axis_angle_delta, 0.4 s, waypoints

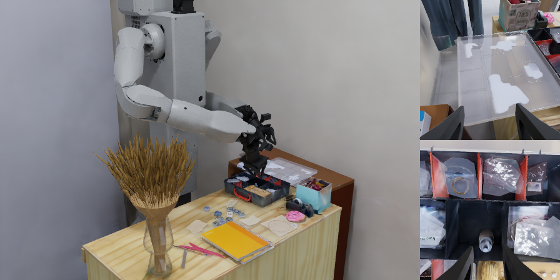R 569 -2 90, -4 34 -94, 100 9 -1, 28. L 410 249 123, 89 -13 -44, -14 -99 1, 51. Base. Camera 1761 -1299 884, -71 62 -34, 66 75 0

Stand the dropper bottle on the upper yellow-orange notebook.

right position: 0.1 -0.9 -2.9; rotation: -0.20 -0.03 -0.98 0.8; gripper: 2.8
left position: 0.0 0.0 0.0; rotation: -0.06 -0.56 0.83 0.1; gripper: 5.0
base: 0.0 0.0 0.0
